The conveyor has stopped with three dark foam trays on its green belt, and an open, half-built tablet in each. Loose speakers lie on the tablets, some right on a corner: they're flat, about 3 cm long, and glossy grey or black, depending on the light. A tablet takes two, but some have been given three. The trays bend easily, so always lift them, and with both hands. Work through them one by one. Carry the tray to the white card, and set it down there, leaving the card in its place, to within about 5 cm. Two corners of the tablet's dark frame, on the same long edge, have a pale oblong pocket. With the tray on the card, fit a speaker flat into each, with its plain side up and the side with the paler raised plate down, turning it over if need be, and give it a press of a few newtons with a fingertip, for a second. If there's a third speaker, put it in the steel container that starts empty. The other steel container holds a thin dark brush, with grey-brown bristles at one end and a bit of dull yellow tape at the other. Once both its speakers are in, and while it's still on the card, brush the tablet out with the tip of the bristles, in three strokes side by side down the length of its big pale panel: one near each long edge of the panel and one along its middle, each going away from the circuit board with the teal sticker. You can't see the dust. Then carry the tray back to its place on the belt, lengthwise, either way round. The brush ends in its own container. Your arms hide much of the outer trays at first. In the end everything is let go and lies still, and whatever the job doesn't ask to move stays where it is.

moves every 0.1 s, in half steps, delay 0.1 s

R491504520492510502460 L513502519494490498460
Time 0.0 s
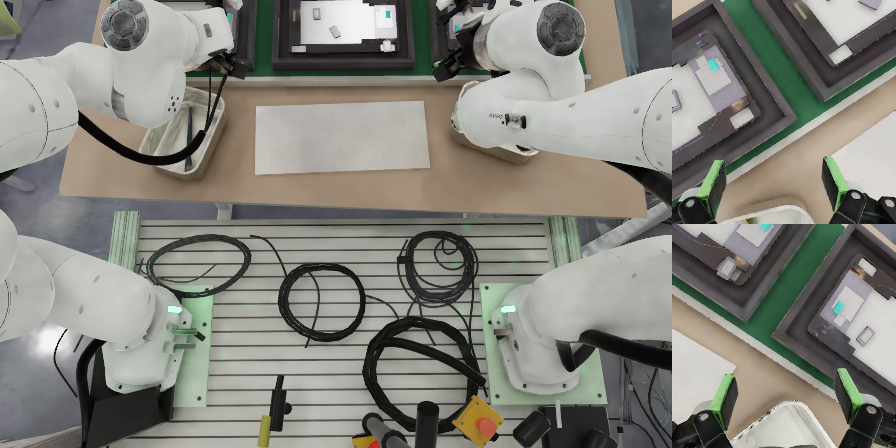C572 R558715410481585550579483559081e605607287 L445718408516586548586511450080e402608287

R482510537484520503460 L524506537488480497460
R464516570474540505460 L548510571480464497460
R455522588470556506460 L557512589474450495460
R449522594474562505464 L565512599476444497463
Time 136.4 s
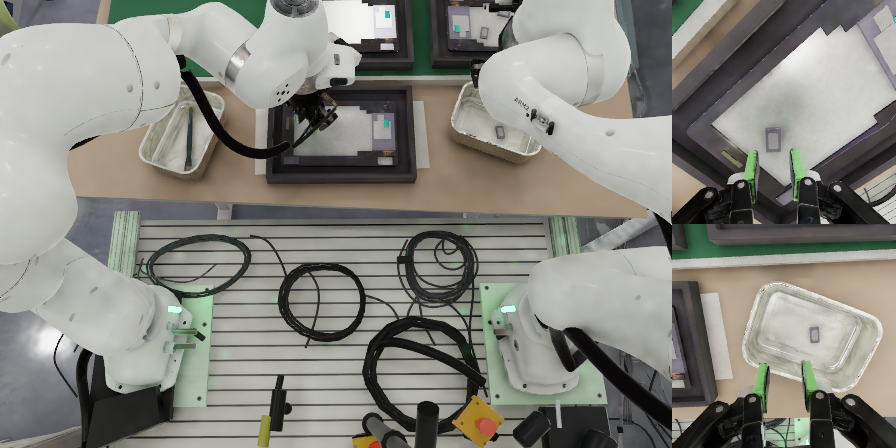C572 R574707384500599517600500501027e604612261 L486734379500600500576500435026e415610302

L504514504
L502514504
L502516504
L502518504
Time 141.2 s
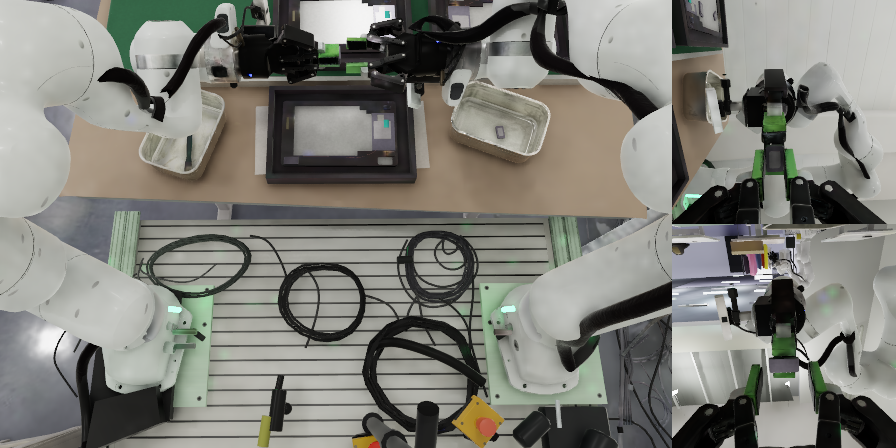C572 R503692392400500498502500400039e598610310 L502692392600500502500400500015e408610307

R484502503
R490502501
R496500504
hold
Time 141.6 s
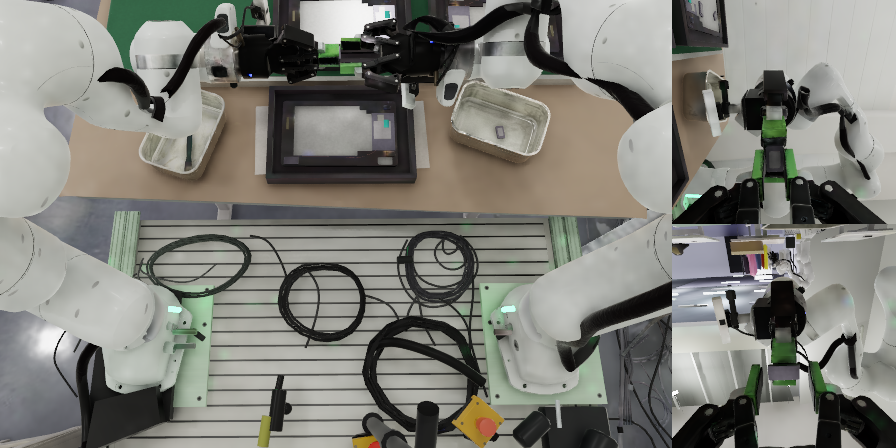C572 R501692392400500498502499400039e598610310 L502692392600500502500400500015e408610307

hold
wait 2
R500500502502500500461
R498500500502500500461
R498500500500500500464
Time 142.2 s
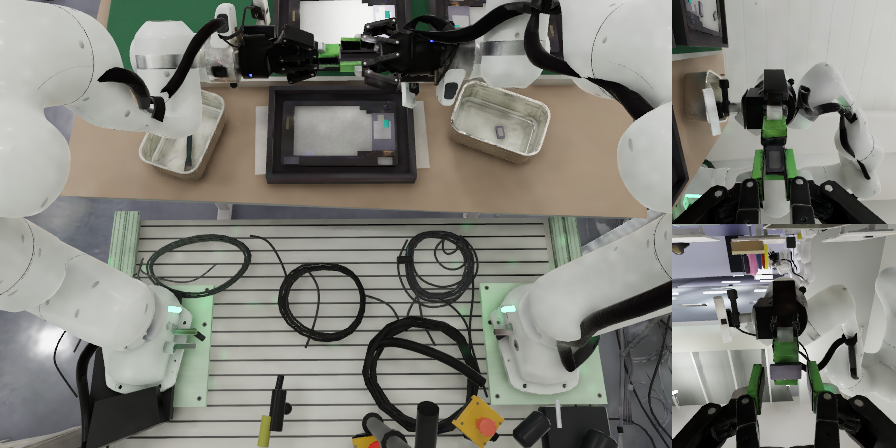C572 R501692392400500499501500400028e598610311 L502692392600500502500400500015e408610307

R500500500500500500472
R500500500500500500473
R500500500500500500473
R502500500 L498500500500502500514
R504500500 L496500500500502500511
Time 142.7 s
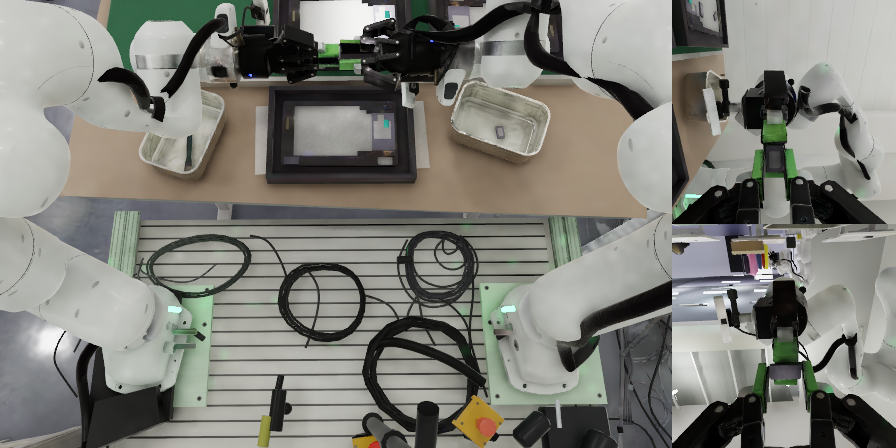C572 R501692392400500499501500400028e598610310 L502692392600500502500400500015e408610306

R518506499502500492490 L470502498500502504511
R532512496505498482490 L446506499498500508505
R533522488512496461490 L422514492494502530500
R525530483519494447490 L421522484492506548500
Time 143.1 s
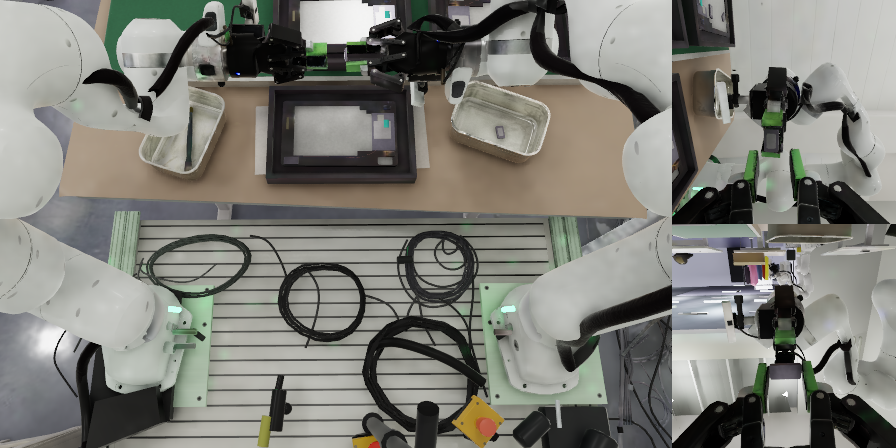C572 R506695392401513498503504400028e599609306 L493694391600509501509400502026e405609302

R517536481523488441490 L417522484491506558500
R519538479523484443490 L413528479491506558500
R523540481525480445490 L411536477491506558500
R521538477529476445490 L411530477491506558500
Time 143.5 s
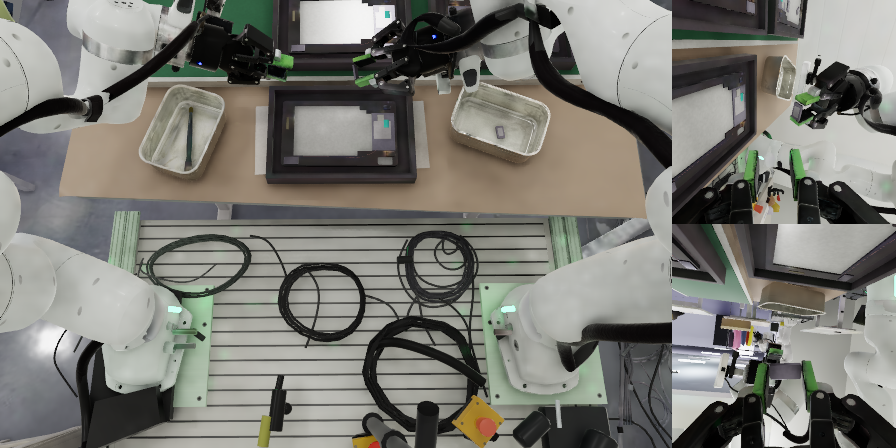C572 R510703388416553494519519404028e601608297 L475700387587549495549413506026e399608289

R524538471529470449490 L409530475491506558500
R528540471529466451490 L405532473493506558500
R528540469528460453490 L405532473495504558500
R526538467530456454490 L401532471497502558500
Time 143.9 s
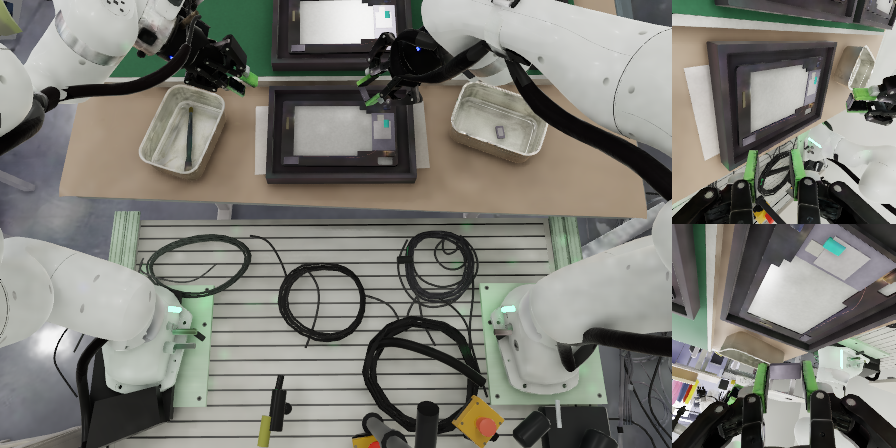C572 R515712382442581490551527418028e600607292 L456706382560579489580441507026e398608280

R526536463528452457490 L400532467499502558500
R530538461526450459490 L398532465499502558500
R528538459526446461490 L398532463499502558500
R526538455524442463490 L396532463501500558500
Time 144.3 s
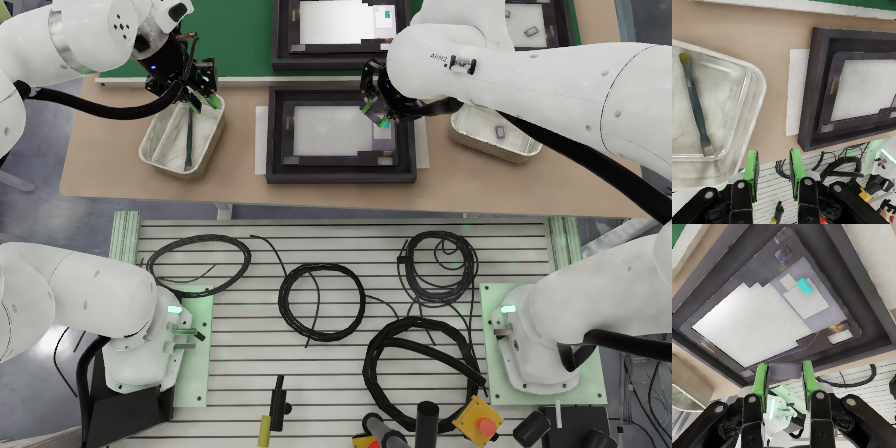C572 R519720373472596492584520450028e599607290 L435713375522597488598478505026e399609272

R528538453522438467490 L421540472504498542500
R530538454520436467490 L449548481503498526500
R524534463515450475490 L478548493501500510500
R516532471511464481490 L492538502
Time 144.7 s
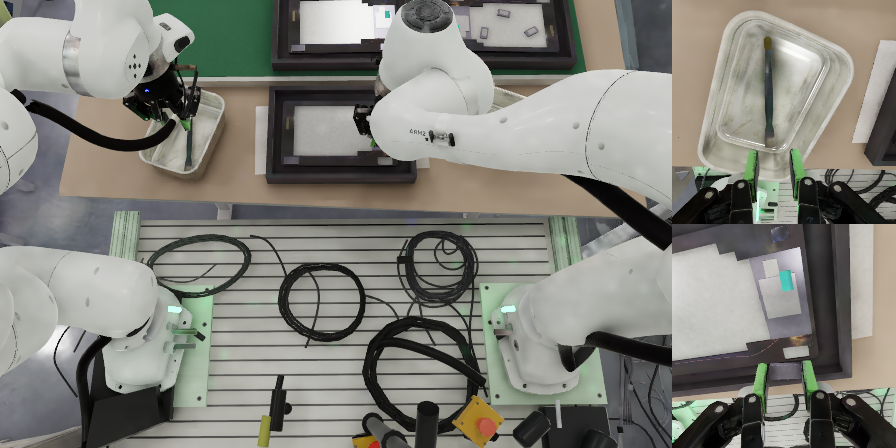C572 R524728363496600498600503493028e598607287 L423722370500599489600500505026e401610268

R513526489504482492490 L500516504
R506524498 L498506502
R502512504
R502504502
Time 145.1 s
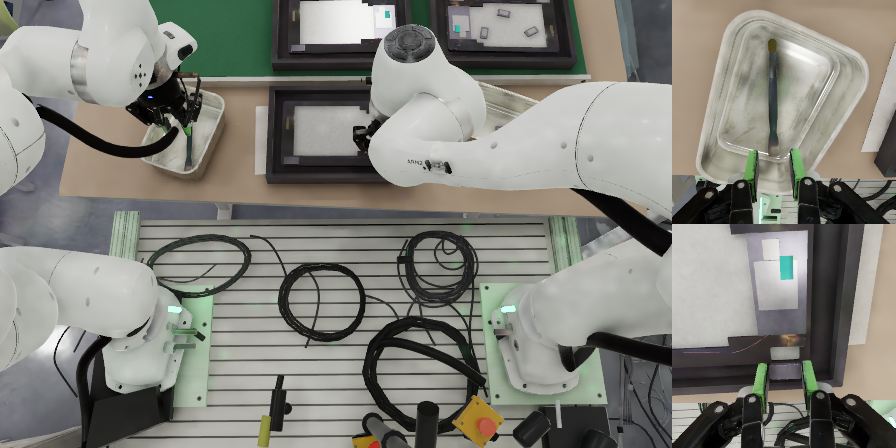C572 R525732362500600499600500500028e597608287 L424724370500599489600500505026e402609270

hold
hold
hold
hold
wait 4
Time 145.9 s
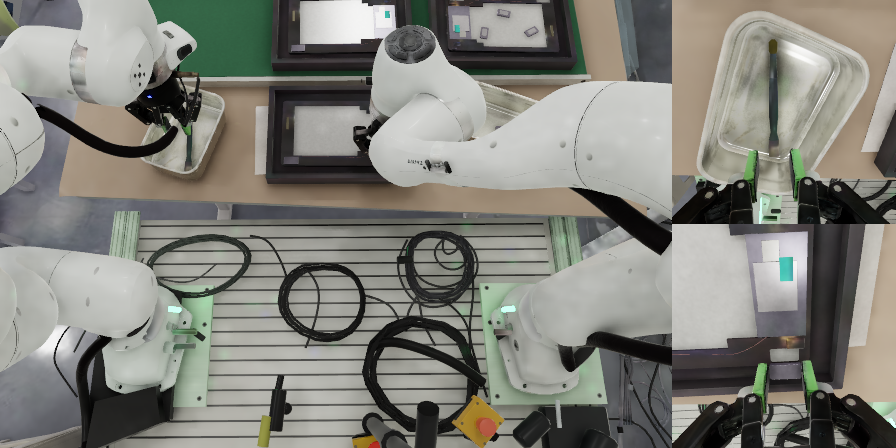C572 R526732362500600500600500501028e597608288 L423724371500599489600500505026e402609270

hold
R500510502
R500516504
R498520506
R498518506
R498516504
R498512502
